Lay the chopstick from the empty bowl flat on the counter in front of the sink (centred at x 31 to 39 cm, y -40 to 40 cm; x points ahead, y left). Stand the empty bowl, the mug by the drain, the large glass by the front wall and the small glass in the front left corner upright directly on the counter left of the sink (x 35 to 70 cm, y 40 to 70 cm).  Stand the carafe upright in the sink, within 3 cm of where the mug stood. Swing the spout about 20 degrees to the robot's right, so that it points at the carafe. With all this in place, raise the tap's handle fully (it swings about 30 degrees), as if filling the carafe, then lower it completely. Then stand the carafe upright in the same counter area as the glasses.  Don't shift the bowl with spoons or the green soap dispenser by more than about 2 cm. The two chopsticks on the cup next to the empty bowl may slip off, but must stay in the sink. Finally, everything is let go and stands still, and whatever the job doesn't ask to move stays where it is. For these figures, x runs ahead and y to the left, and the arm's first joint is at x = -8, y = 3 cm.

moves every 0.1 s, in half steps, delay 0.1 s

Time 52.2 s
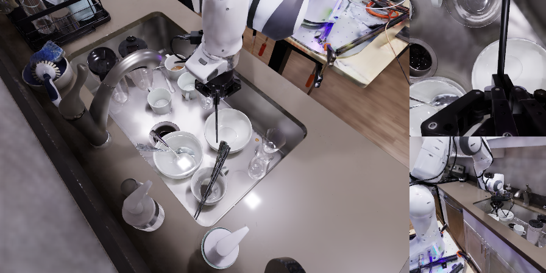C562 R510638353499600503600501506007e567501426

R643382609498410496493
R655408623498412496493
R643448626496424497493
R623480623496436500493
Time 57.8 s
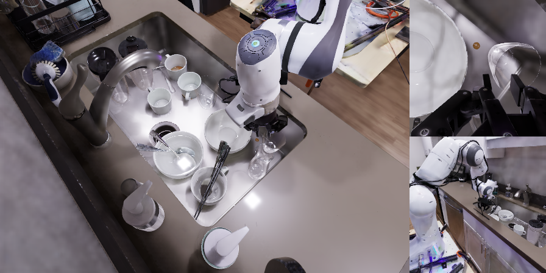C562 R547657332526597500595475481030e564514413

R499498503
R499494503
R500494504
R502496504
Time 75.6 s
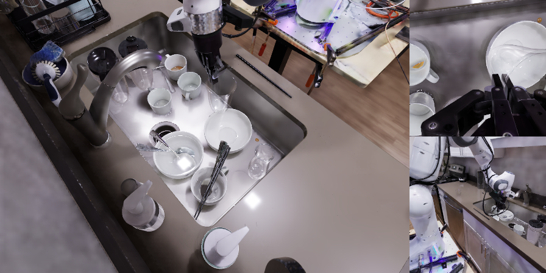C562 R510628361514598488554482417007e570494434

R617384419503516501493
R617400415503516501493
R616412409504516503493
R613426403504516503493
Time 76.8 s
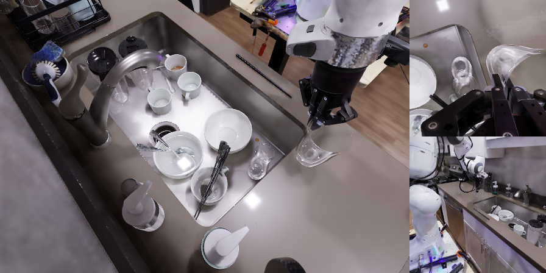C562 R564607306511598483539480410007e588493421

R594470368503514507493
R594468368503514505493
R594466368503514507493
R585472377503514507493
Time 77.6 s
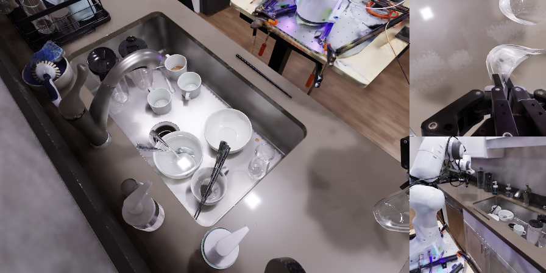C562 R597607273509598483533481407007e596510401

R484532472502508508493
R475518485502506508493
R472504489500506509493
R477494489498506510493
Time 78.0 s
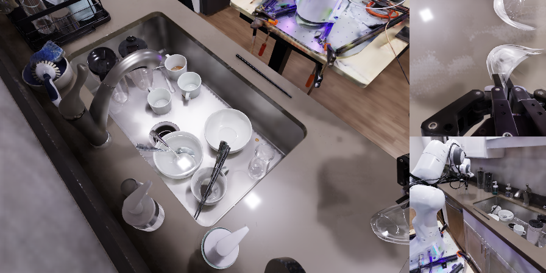C562 R598614270509598484532482407007e596516396

R480498494500506509493
R480498496500506509493
R481498498500506509493
R480498501500506509493
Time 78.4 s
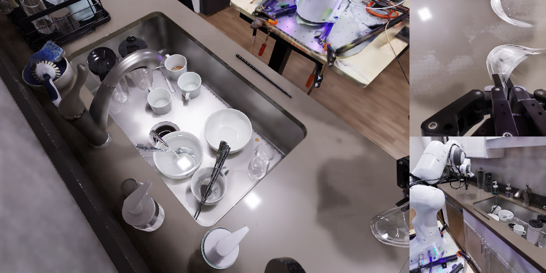C562 R598614270509598484532482407007e596517396

R480498501500506509493
R480498501500506509493
R480498501500506509493
R483498502501504506493
R486498502
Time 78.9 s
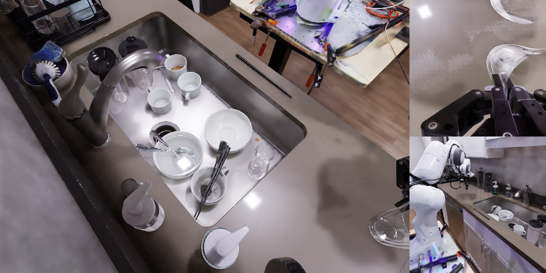C562 R597614269507598483531482407007e596517396

R490498503
R495498503
R497500504
hold
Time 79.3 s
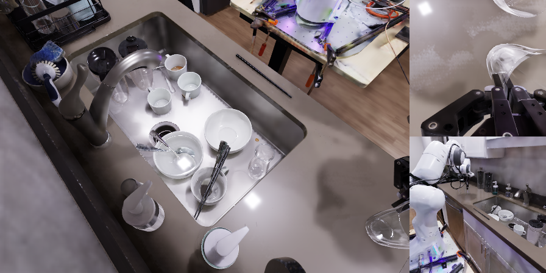C562 R595614269505598483530482406007e596517396

R502500504
R502500504
R502500504
R502500504
R502500504
R502500504
R502500504
R502500504
R502500504
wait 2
R501498502500500500527
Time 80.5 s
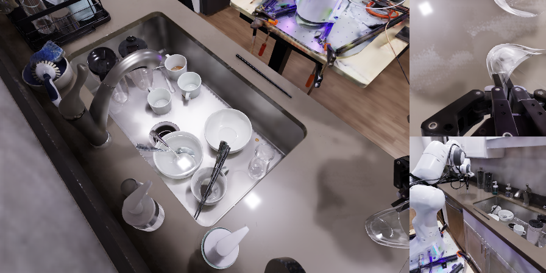C562 R595614270505599484530483406007e596517396

R501498502500500500527
R501498502500500500525
R501494497498500501515
R500468500497500499506
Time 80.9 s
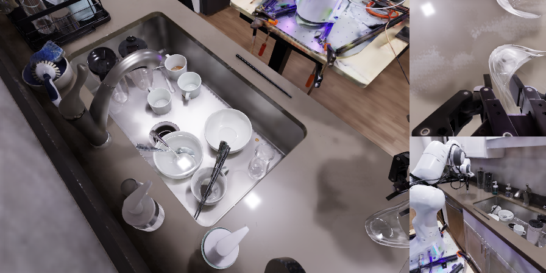C562 R595614270505599485530484406031e596517396

R498442505
R484430521
R470426539
R437458572
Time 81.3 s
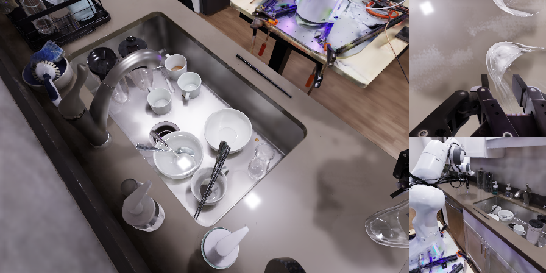C562 R594609270505599484530483406034e596515398

R412492602
R392526625500494496500
R385546635497490495500
R389556638496484491500
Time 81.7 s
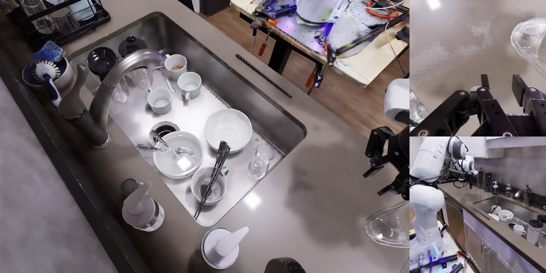C562 R577610283503599486531486406034e591507405

R395558637494482492500
R401558634493480490500
R403556631491478491500
R405554626491476491500
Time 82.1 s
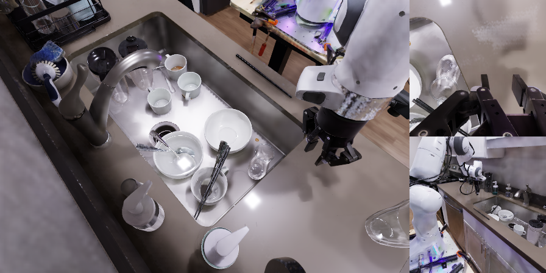C562 R560620300506599487538486408034e584502411

R403554622491474491500
R403552620491474491500
R401550617491474491500
R399550613489474492500
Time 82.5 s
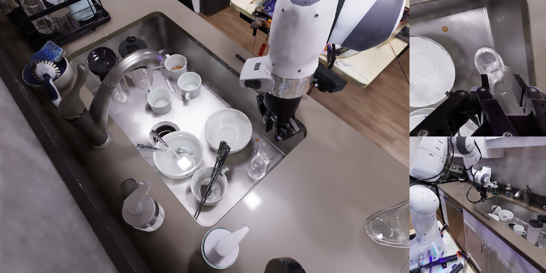C562 R542631320511599489548485414034e575501418

R398552607489476492500
R396556601489476492500
R394562598489478492500
R396568592489478492500
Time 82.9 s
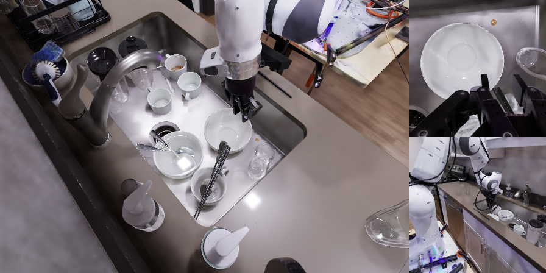C562 R522641342515598491559484421034e565504424

R396572588489480492500
R409574568490484494500
R418576551490488494500
R446572522489492496500
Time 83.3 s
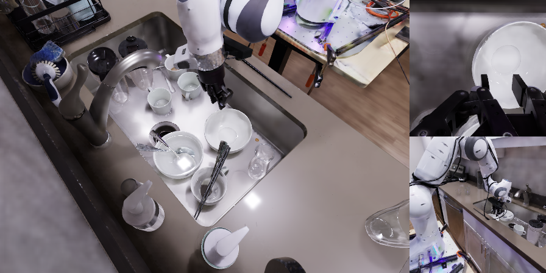C562 R508652358520598492565481426034e555509428

R468568498490494498500
R482546482491496500500
R488526475492498502500
R486508476493498503500
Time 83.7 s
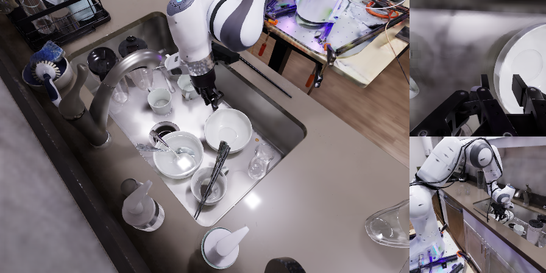C562 R506661361522597491566479428034e551515429

R486498476493498503500
R485496478493498503500
R487498482493498503500
R490500485495500503500
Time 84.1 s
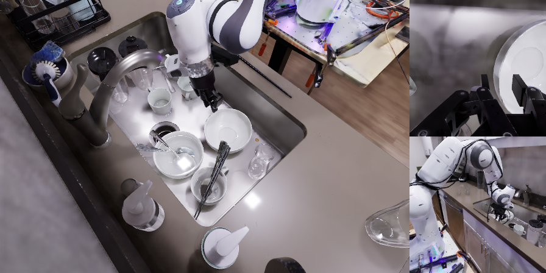C562 R505660359521597490566479428034e550516428

R497502488
R500502491
R502500495
hold
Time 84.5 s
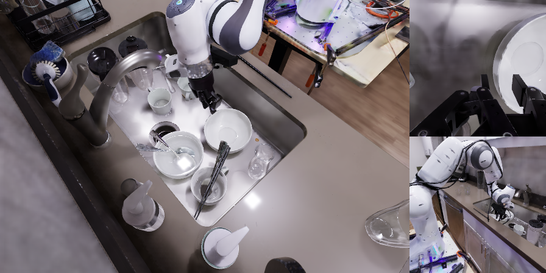C562 R504661358520597489567478429034e550516428

hold
hold
hold
R506522499
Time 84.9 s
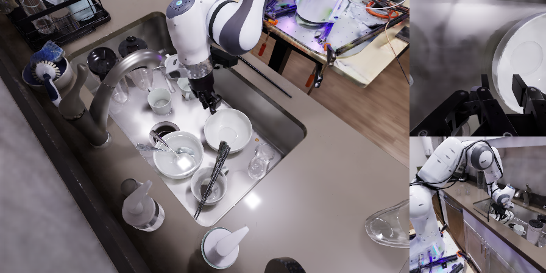C562 R504661358520597489567478429034e550517428

R510546497
R513564494
R514572491
R511562490
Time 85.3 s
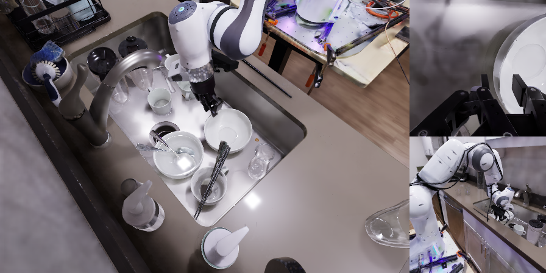C562 R506667358521597488566477428034e548520427

R506548490
R503534492
R499524494
R497514495
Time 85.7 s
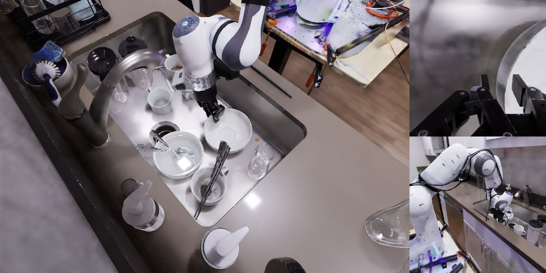C562 R508674357521597488566476428034e546524425

R496508497
R497502499501498502466
R497500499501498502466
R498500501501498502470
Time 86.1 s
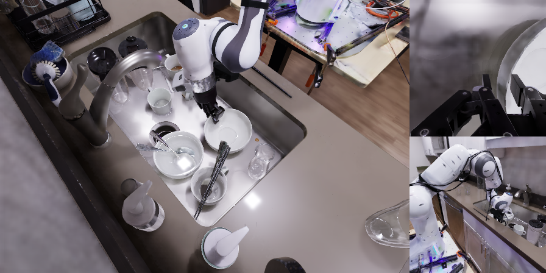C562 R507674356521597487566476428020e546525425

R498500501503498501481
R498500501503498501491
R499500503503500501492
R500502504503500501492
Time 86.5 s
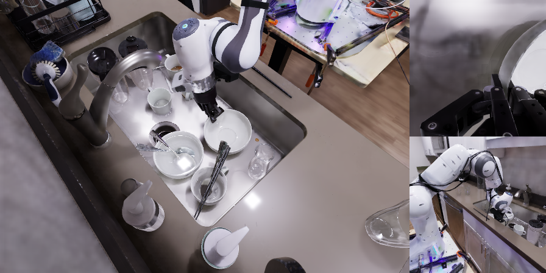C562 R507674355521597487566476429008e546525425

R501502506503500501492
R501502506
R501502506
R501502506
R501502506
R495492518
R490484529
R481474549
R474466566
R484430559
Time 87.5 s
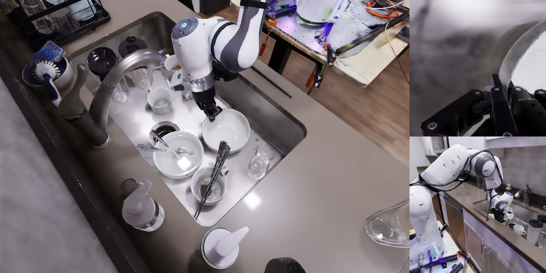C562 R505674357520597488566477429008e546525425

R495394545
R515348517
R529314495
R544298477
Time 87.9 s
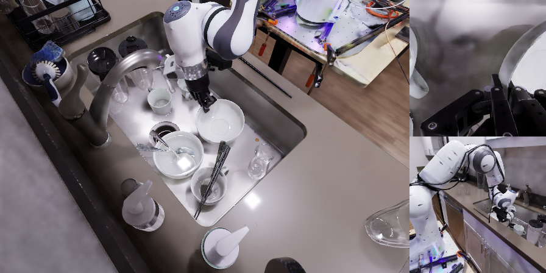C562 R501661361519598488567479429008e549517429

R555294467
R568308452
R575324439
R500500500500500500492
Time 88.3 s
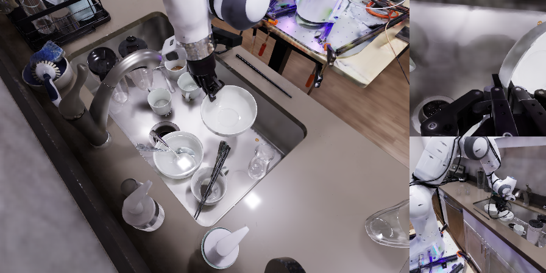C562 R506641355521597489568478430008e556506431

R500500500500500500492
R493524519
R492518515
R494502505
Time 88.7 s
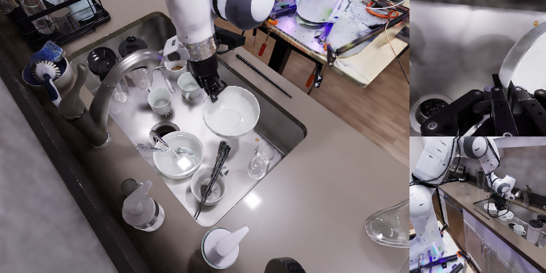C562 R507643355521597490568478430008e557506430

R495490498
R494486496
R494486496
R495486498
